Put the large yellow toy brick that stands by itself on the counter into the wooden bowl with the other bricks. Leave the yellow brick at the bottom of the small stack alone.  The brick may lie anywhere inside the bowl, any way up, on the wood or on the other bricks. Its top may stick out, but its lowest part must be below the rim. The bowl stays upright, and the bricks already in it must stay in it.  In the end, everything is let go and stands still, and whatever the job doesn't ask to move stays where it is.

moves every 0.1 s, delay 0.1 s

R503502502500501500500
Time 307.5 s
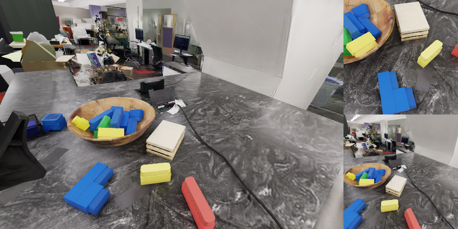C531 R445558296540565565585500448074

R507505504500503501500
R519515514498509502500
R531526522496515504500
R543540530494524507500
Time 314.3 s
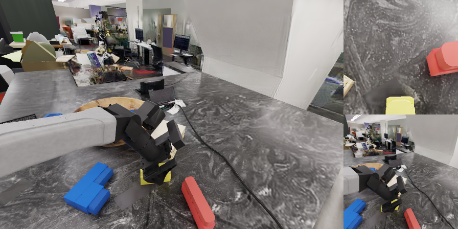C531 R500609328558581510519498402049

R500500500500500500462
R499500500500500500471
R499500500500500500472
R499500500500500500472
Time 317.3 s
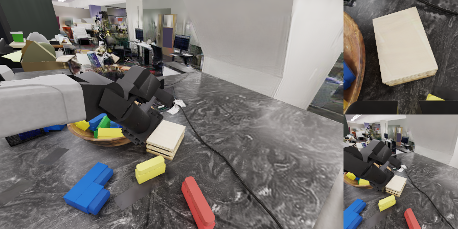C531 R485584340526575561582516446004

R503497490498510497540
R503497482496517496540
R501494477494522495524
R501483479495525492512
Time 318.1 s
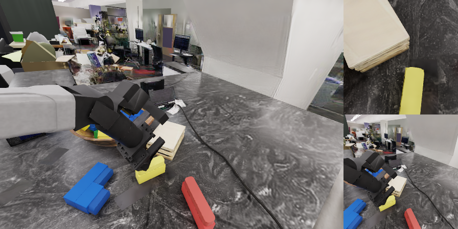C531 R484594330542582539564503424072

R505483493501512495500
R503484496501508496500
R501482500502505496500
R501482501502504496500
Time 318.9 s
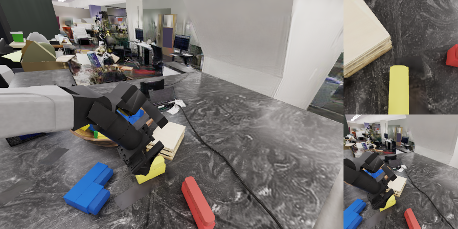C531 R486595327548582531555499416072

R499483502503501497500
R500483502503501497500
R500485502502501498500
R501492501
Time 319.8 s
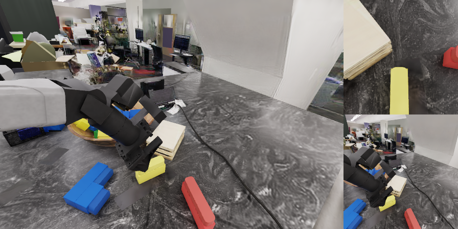C531 R485591327551580531554499416072

hold
R500502500
R500503500
R500503500
R500503500
R500503500
R500503500
R500503500
R500503500
R500503500
R500503500
R501506501
R502509501
R506519504
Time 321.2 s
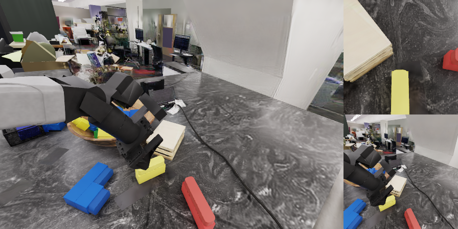C531 R486589328551580532554499416072

R511529507
R515540508497500502500
R516545507496500503500
R517540508497500502500
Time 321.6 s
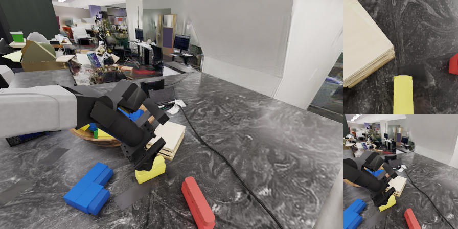C531 R488596331551580532554499416072

R519532507
R518523506
R516518505
R512515502
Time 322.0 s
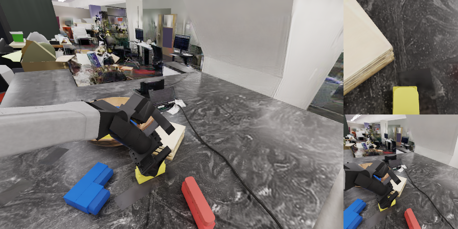C531 R492605334551581530553498415072

R509513501
R507511499
R506510498
R506509497
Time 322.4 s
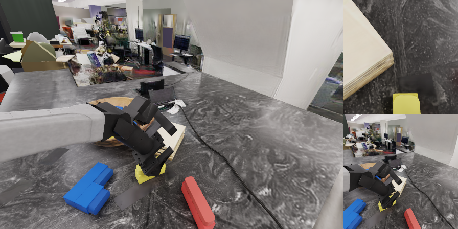C531 R494606335551580530553498415072

R506509497
R506510497
R504509497
R502506499
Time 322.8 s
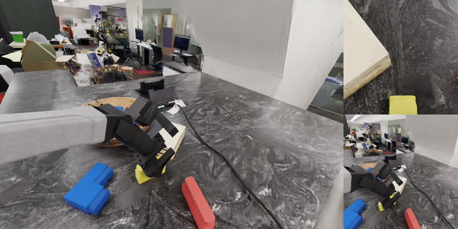C531 R495607334551580530553498415072

R499503500
R498501501
hold
hold
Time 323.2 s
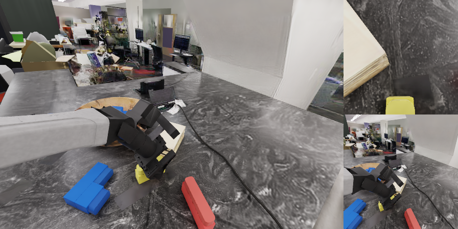C531 R495608334551581530553498415072

hold
R499500500501500500460
R499500500501500500460
R498501498500500501460
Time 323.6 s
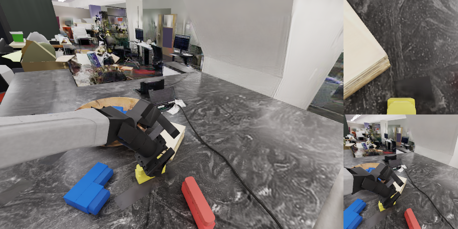C531 R496608335551580531553499415047

R497502497499500501464
R497502497499500501472
R498502496499500501472
R498502497499500501472
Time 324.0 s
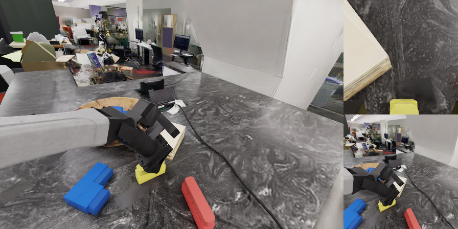C531 R496608335551580532554499416028

R498502497
R498502497
R498502497
R498502498
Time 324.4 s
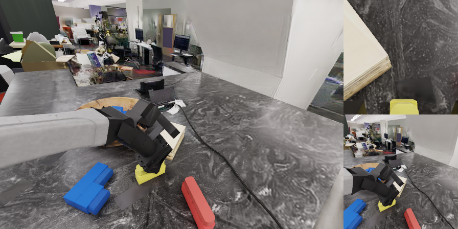C531 R496608335551580532554499416028

R499502498
R499502499
R499501499
R499502499
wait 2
R499498498
R499494498
R499476500500498501490
R499459502501497501490
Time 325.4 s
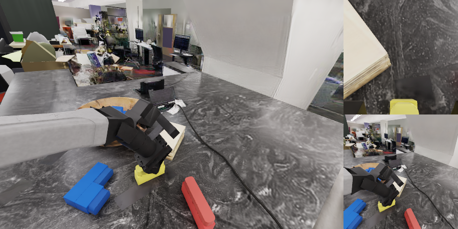C531 R494608334550581530554498416028

R501437511508486498490
R506420524517476494490
R499417526520468494490
R492409528523464493490
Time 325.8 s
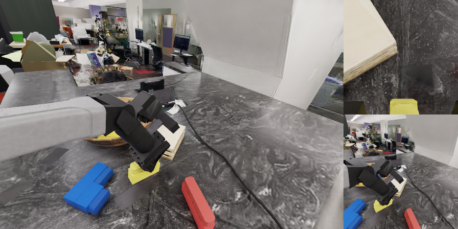C531 R490602332538586534564502423028

R484409534525462492490
R476416538525461492490
R470430539525461492490
R465443538524461493490
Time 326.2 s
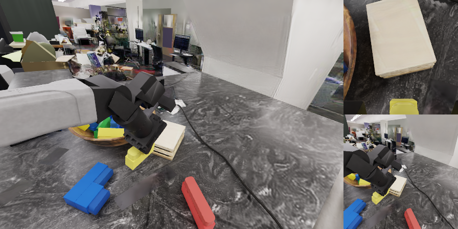C531 R485587339520579558586515451028

R462452537523461493490
R457459536522461494490
R453463539522461494490
R451467541523461494490
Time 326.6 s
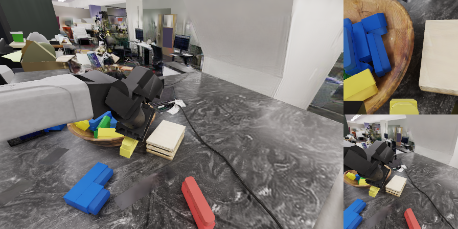C531 R474582346495568573597522487028

R452475546522465494490
R453487548519468495490
R463504545513479495490
R473514542509489495490
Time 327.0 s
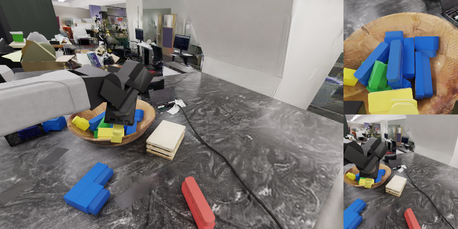C531 R458578357470555578595520522028

R487514533507495495490
R494515525504498497490
R496518519
R497519518
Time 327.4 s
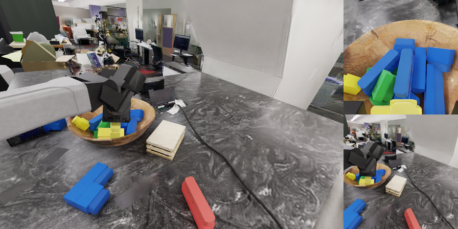C531 R454580364466551579594516530028

R497519516
R497519515
R497519515
R497519515
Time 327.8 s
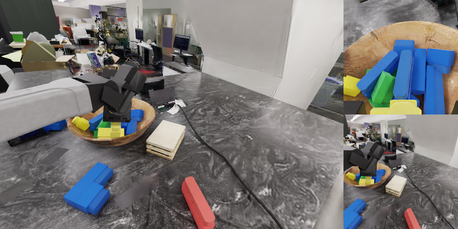C531 R454580365466551579594517530028

R497519514
R497519514
R497519514
R497519514
R497522514
R497525515
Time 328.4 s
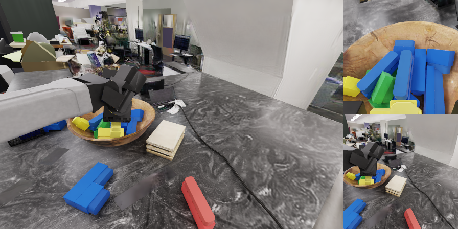C531 R454580365466550579594517530028

R500500500500500500490
R500500500500500500490
R501497502
R502496504
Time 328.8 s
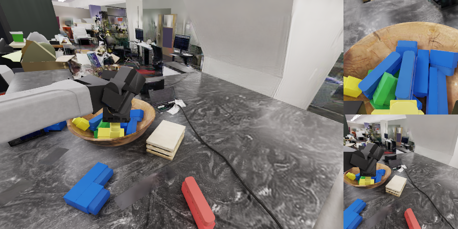C531 R453580366464550579593517532028

R502496504
R503496505
R503496505
R503496505
R503496508
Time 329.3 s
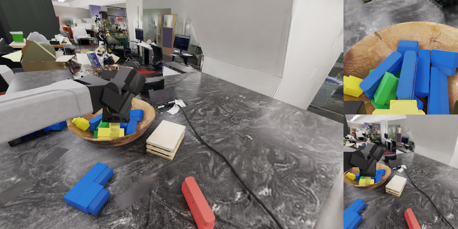C531 R453580365464550579593517532028

R503496511501502498490
R504496512502502497490
R504497513503502497490
R501496514503501497490
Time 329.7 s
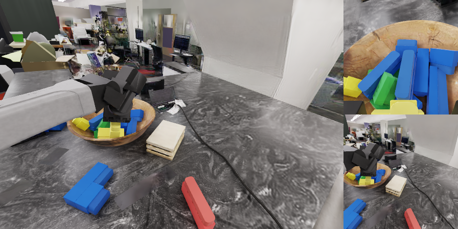C531 R453581366464551578593518531028

R500495514502501497490
R499497515503500496490
R498499515503500496490
R498498513503500497490
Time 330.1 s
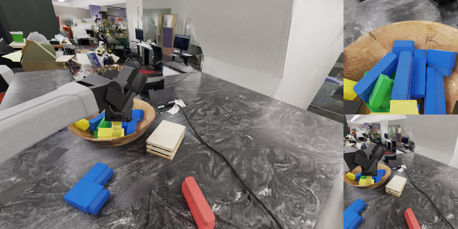C531 R454582368466551579594518530028

R499500512502500497490
R500500512502500497490
R501499511503500497490
R501500512503500497490
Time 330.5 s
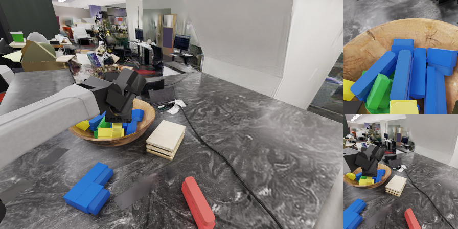C531 R454584369466552578594518529028

R501500512503500496490
R500499512503500496490
R500500512504500496490
R501501511504500496490
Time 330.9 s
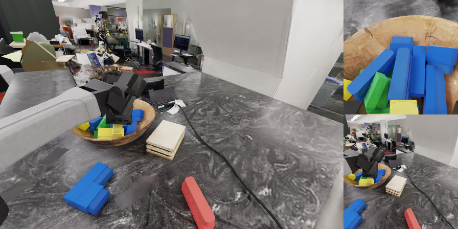C531 R454586370466553578594518529028

R501501510504500496490
R501502510504500496490
R501504509504500496490
R501505509503500496490
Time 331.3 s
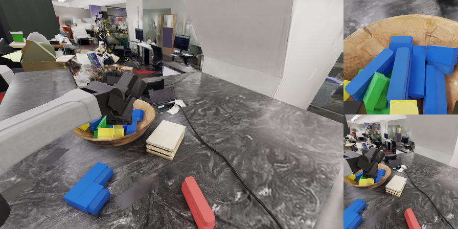C531 R454587370466553578594517529028

R500508507503500496490
R499509505502500497490
R498501499
R500500500500500500490
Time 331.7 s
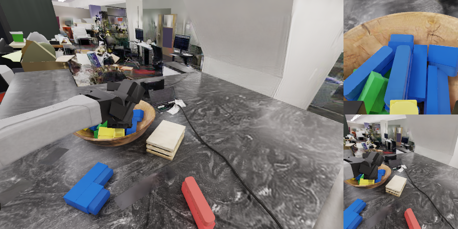C531 R452592373465551579594516531028

R500500500
hold
hold
hold
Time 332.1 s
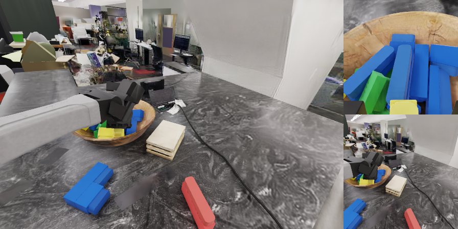C531 R452592373465551578594516531028

R501501501500500499514
R501501501500500499511
R501501501501500499517
R502500502
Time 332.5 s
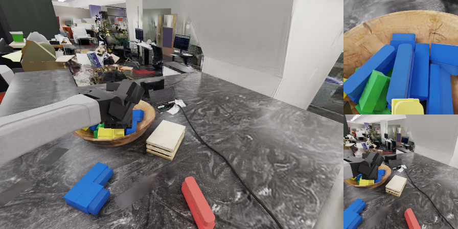C531 R452592372465551578594516531041

R501499501500500499508
R501492501501500499506
R502488502503500498500
R502489500503500499500
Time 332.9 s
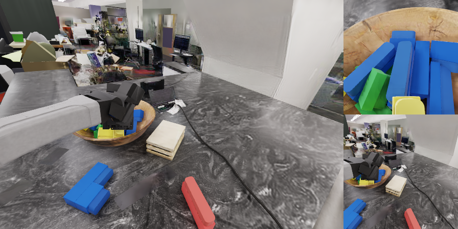C531 R452593372465552578594517531050

R501480491
R500469482501500499500
R500448471500500496524
R502430463500500493524
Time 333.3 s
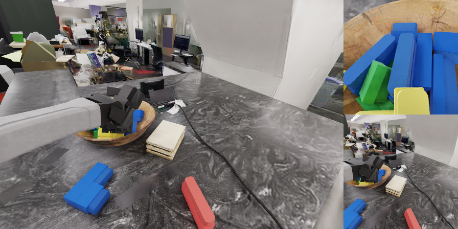C531 R451595368464555575593521530056

R503427459499500491512
R502433458498499489500
R501447463498499490500
R502455471500499490500
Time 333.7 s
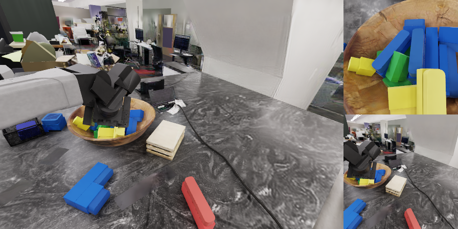C531 R449580354465563569594522528075

R504461481503499491500
R504465486504500493500
R504470491505500494500
R502474494505500495500
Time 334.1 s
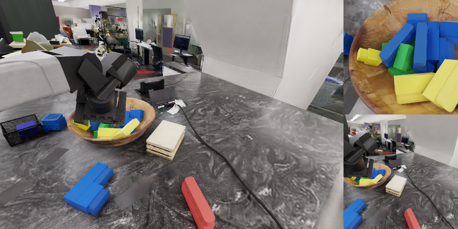C531 R449575348467566567594518528075

R501478495504500496500
R501481495503500497500
R501482496504499497500
R501482496504499497500
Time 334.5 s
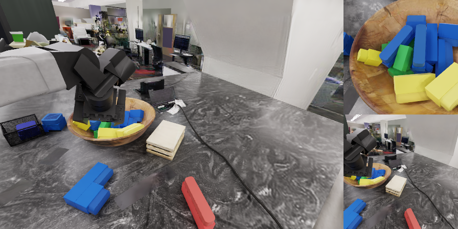C531 R449573348468566568594517528075

R501483496503500498500
R500487498503500498500
R500494499
hold
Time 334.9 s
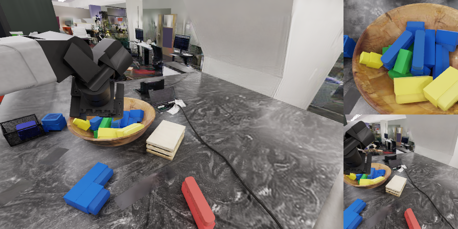C531 R449568347470565570595513529075

R500504501
R500505501
R500504501
R500503501
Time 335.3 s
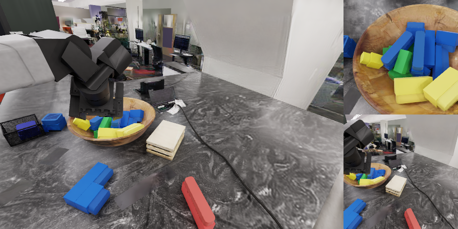C531 R449568347470565570595513529075

hold
hold
hold
hold
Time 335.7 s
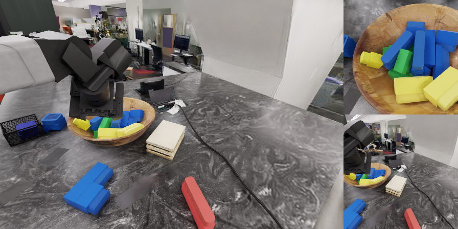C531 R449568347470565570595513529075

hold
hold
hold
hold
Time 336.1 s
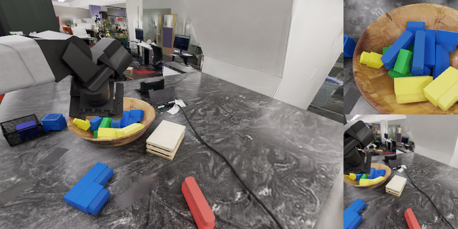C531 R449568347470565570595513529075

hold
hold
hold
hold
